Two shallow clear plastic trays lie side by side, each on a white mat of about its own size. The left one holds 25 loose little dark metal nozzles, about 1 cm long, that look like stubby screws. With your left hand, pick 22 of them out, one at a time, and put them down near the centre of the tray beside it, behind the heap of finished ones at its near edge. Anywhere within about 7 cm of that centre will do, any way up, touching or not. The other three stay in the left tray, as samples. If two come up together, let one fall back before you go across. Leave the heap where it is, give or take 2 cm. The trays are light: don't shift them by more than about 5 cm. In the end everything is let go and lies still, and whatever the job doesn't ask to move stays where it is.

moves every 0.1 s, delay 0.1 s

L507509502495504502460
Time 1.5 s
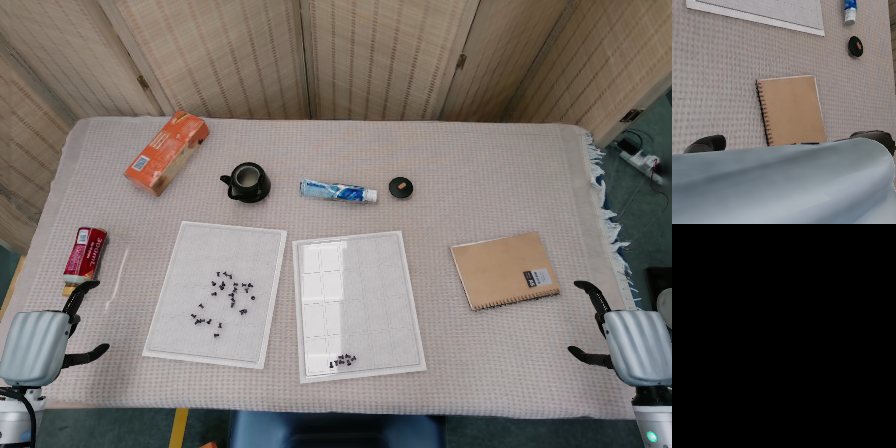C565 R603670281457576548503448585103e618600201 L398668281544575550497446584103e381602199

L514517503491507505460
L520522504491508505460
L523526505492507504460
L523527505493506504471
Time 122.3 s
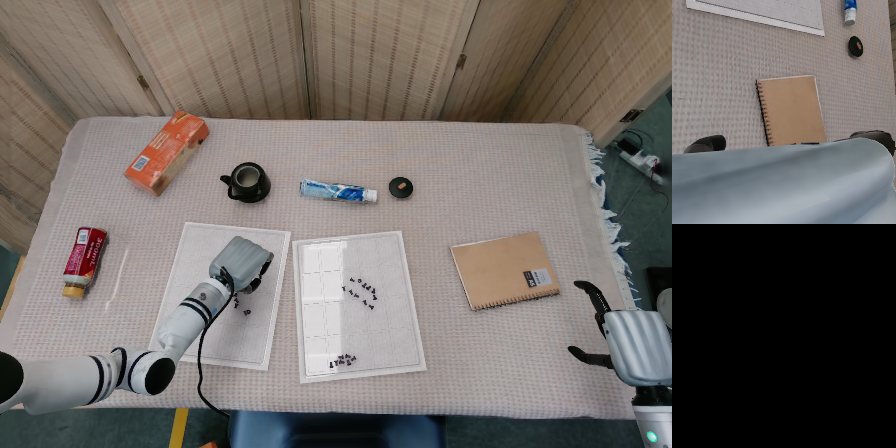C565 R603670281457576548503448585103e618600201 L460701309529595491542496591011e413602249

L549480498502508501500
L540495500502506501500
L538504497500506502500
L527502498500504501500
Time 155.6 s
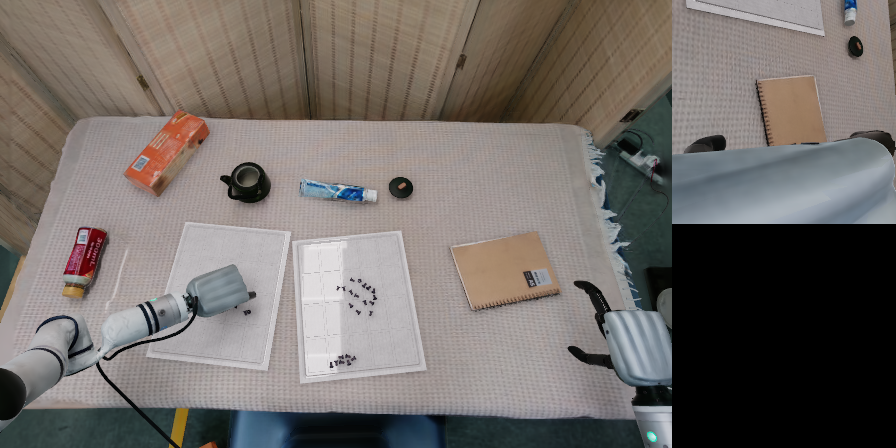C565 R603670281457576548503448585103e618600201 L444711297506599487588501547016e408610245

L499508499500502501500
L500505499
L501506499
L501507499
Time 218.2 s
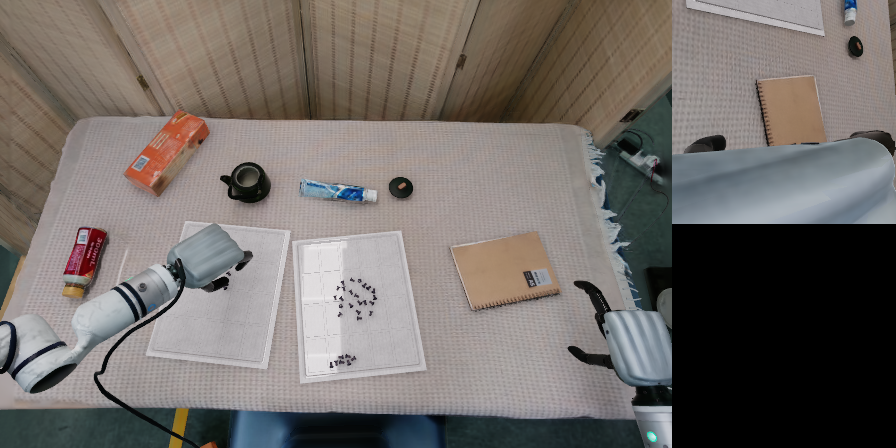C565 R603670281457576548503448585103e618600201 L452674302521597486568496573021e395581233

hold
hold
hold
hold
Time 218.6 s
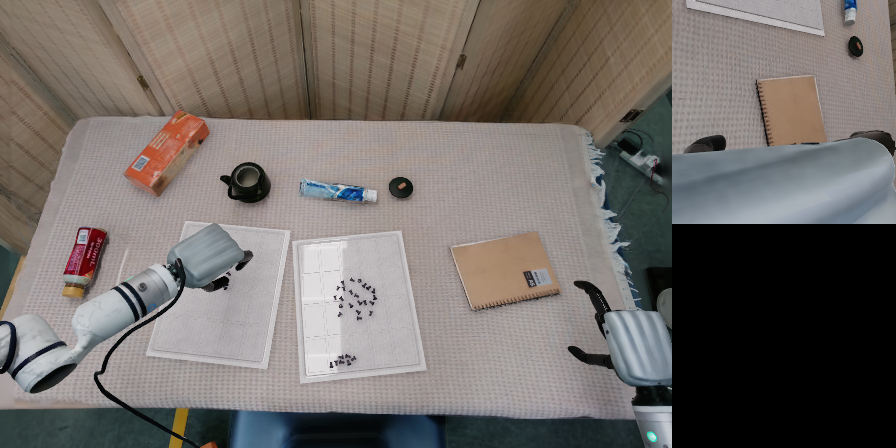C565 R603670281457576548503448585103e618600201 L452674302521597486568496573021e395580233

hold
hold
hold
hold
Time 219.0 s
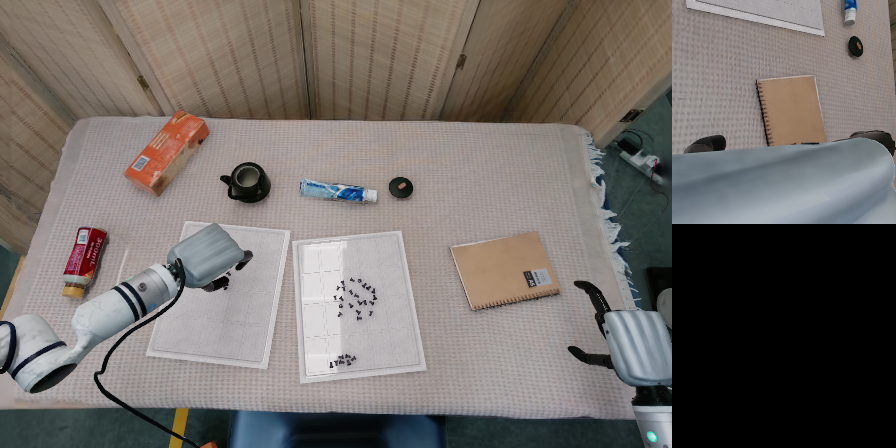C565 R603670281457576548503448585103e618600201 L452674302521597486568496573021e395580233

hold
hold
hold
hold
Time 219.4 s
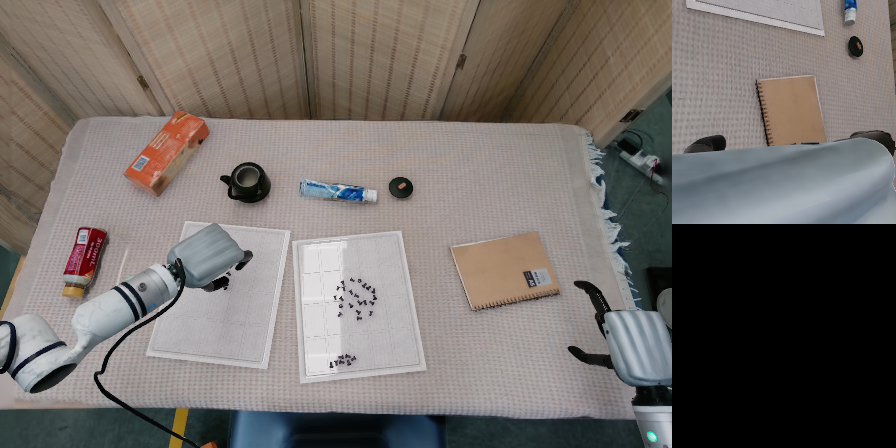C565 R603670281457576548503448585103e618600201 L452674302521597486568496573021e395580233

done
